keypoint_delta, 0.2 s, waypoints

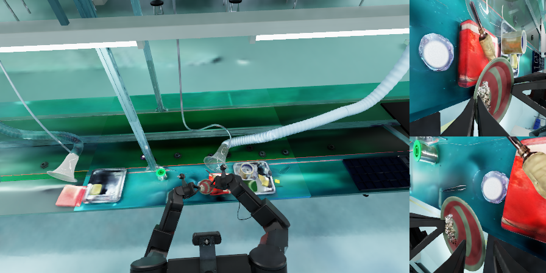R 31 1104 525, -65 74 16, 76 64 12, 29. L -59 1115 512, 69 57 44, 62 -78 4, 3. Camera 1228, -1 77 63, 100 2 0

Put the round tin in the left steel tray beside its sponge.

R519485496497498499503504501 L500500500497503500503496500
